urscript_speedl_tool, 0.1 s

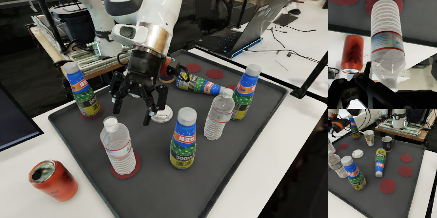R -89 298 261, -29 75 -60, 89 -1 -45, 88. Camera 477, -1 71 71, 100 1 0

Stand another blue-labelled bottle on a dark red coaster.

speedl(in_tool([0.049, 0.084, -0.055, -0.52, -0.06, -0.53]), a=5)
rq_move(1)
